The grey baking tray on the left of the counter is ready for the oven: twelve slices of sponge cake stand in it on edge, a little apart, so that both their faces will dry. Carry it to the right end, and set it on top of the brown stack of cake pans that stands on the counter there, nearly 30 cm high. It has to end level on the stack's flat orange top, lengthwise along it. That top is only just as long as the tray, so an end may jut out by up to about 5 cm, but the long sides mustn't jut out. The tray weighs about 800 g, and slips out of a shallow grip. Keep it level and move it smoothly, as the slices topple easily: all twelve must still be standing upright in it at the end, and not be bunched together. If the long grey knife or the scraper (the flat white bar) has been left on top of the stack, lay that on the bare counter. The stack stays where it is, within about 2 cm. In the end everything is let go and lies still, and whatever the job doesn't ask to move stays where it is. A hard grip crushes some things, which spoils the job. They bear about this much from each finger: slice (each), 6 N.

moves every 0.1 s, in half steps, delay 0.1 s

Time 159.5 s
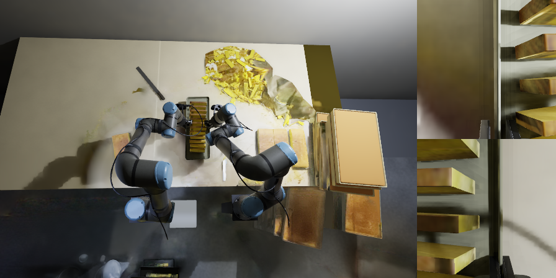C572 R519881386469595499595531502005 L481880386528596501596472501018

L486450501
L478428503
L470400504
L466388504
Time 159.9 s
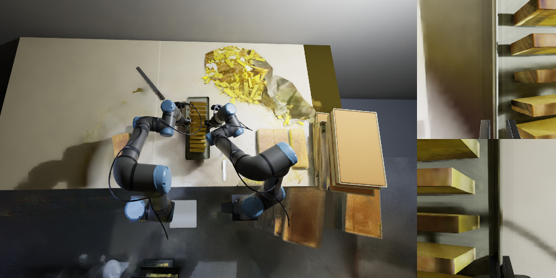C572 R519881386469595499595531502005 L478869385528596500596472501018

L466382504
L466386502
L474410502
L478428503
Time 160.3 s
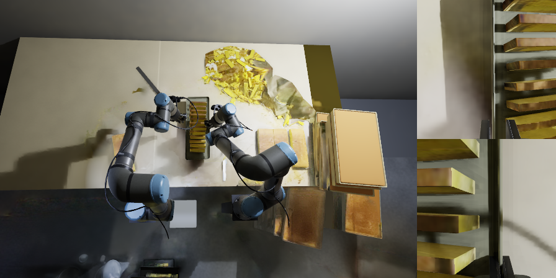C572 R519881386469595499595531502005 L472849385528596501596472501018

L488460503
L492476502
L496492502
L496494502
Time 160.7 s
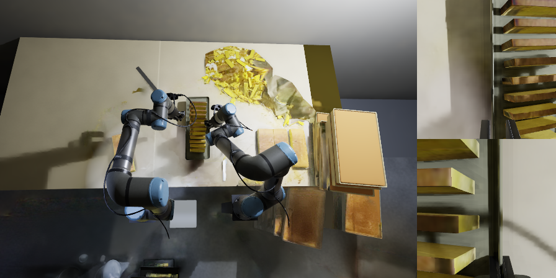C572 R519881386469595499595531502005 L471845385528596501596472501018

L498496502
L498496502
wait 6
R504498500
R508494498500504500496
R520488495500508500496
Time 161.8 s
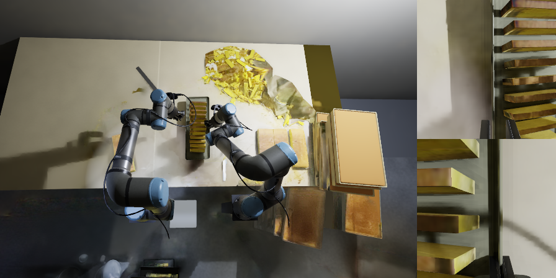C572 R519881386469595499595531502005 L471844386528596501596472501018

R532482494500512500496
R546472493500514498496
R552466491500518498496
R563458486500522498496
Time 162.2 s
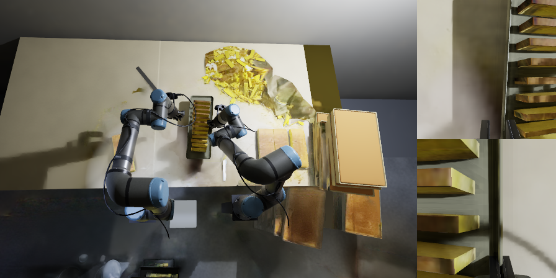C572 R525876384469595502595531494005 L471844386528596501596472501018

R571452486500524500496
R577448485498526500496
R577448485498526500496
R577448483498528498496
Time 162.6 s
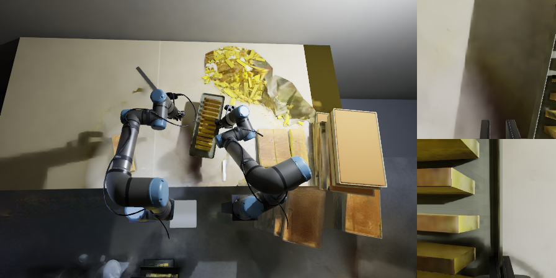C572 R538867382469595506593531479005 L471844386528596501596472501018

R579448483500528498496
R579448483500528498496
R579450485500526500496
R577448485498526500496
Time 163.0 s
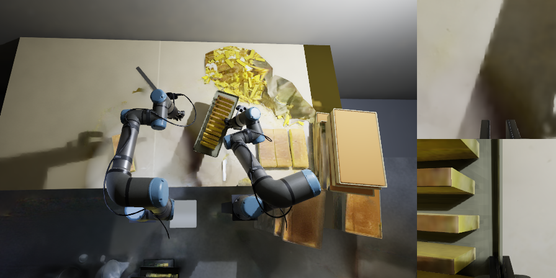C572 R551857379471595511588531464005 L471844386528596501596472501018

R577448485498526498496
R577448483498528498496
R577446485500528498495
R577448485500528500495
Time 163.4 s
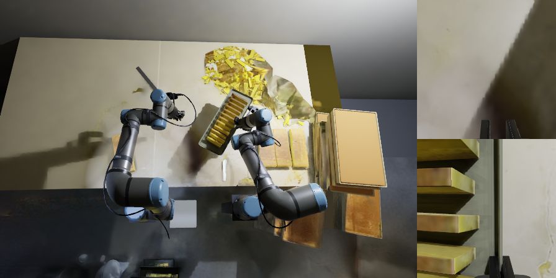C572 R565847376474595515581530450005 L471844386528596501596472501018

R577446485500526500496
R577448485500526500495
R577446485500526498496
R577446485500528498496
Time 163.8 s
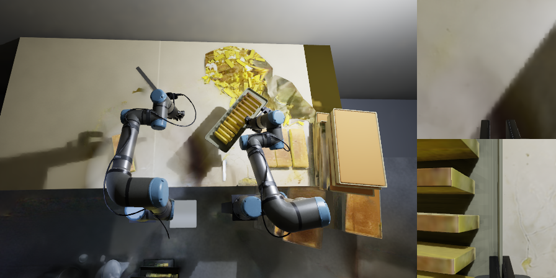C572 R579837373477595519572530437005 L471844386528596501596472501018

R577446485500528498496
R577446485500528500496
R577446485498526500496
R577446485498526500496
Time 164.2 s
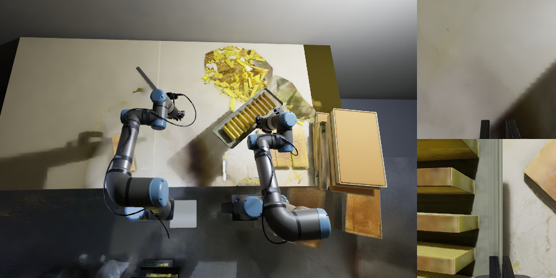C572 R592827371481596523560530426005 L471844386528596501596472501018

R577446485498526498496
R577448485500526498496
R577446485500528498495
R571452486500526500495
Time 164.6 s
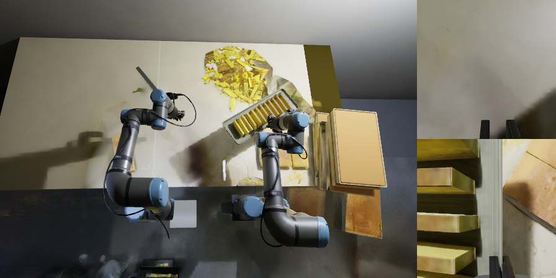C572 R606818368485596525548529417005 L471844386528596501596472501018

R565454486500524500495
R555464489500518500496
R546468491500516500495
R538478494500512500495
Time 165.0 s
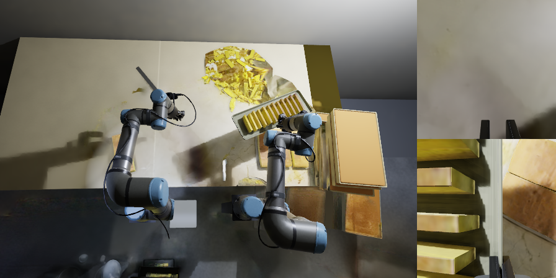C572 R616810366488596527537529412005 L471844386528596501596472501018

R532482494498512500495
R532486494498512500495
R532486494498512498495
R532488494500512498495
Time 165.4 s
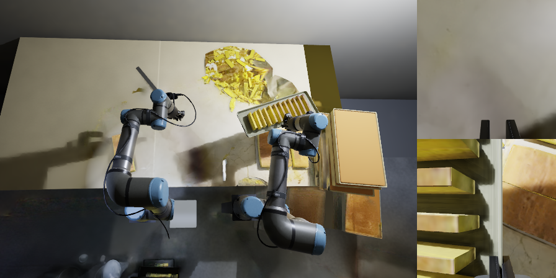C572 R621807365490596527531529409005 L471844386528596501596472501018

R532490494500514500496
R532490494500516500495
R534490494498514500496
R534492494498514500495
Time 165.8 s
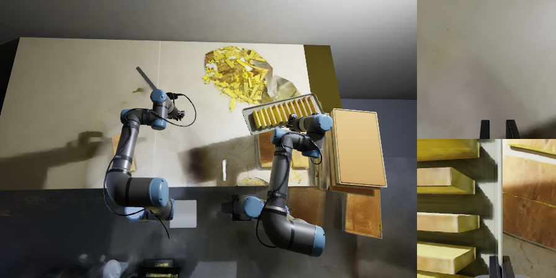C572 R626804364493596528523529407005 L471844386528596501596472501018

R536494494498516500495
R534494494500518500495
R534494494500516500495
R536496494500516500495
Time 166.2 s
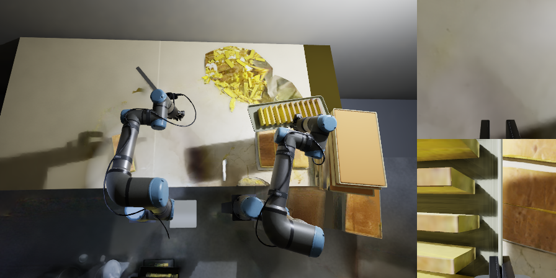C572 R632803362495596528514529405005 L471844386528596501596472501018

R536496494500518500495
R536498494498520498495
R536500494498520500495
R536502494498518500495
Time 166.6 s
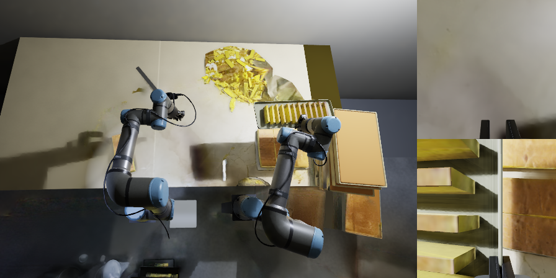C572 R638802361499596528504528404005 L471844386528596501596472501018

R536504494500520500495
R536502496500520498495
R536504494500522500495
R536506492500520500495
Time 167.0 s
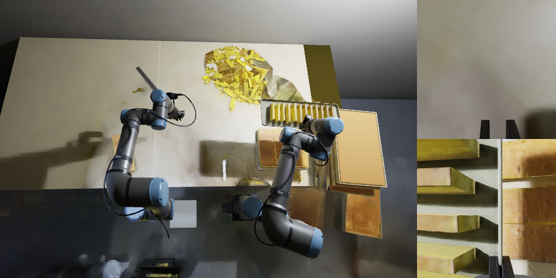C572 R644802360502596528492528404005 L471844386528596501596472501018

R536506494500520500495
R536508494500520500495
R536508494498522500495
R536506494500522500495
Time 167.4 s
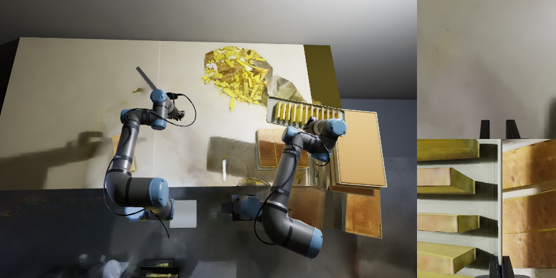C572 R650803359505596528480529406005 L471844386528596501596472501018

R536508494498520500495
R536508494500520500495
R536508492498522500495
R536506492500522498495
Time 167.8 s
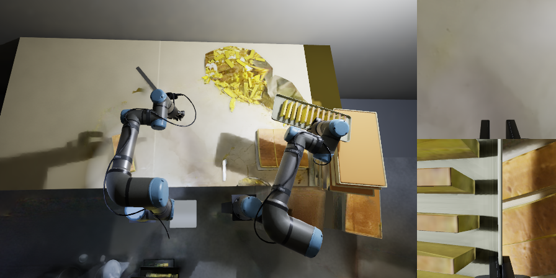C572 R655803358509596527469529409005 L471844386528596501596472501018

R536508492498522500495
R536508494500520500495
R538508494500522500495
R536508494500520498495
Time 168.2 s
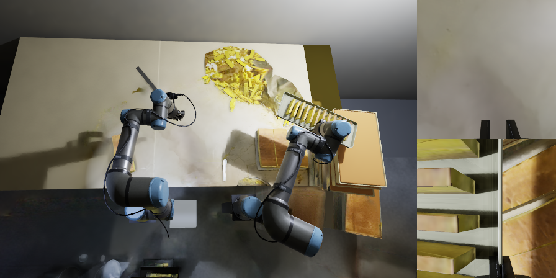C572 R661804356512596526457529414005 L471844386528596501596472501018

R536508492498522500495
R536508492498520500495
R538506492500522500495
R536508492500520500495
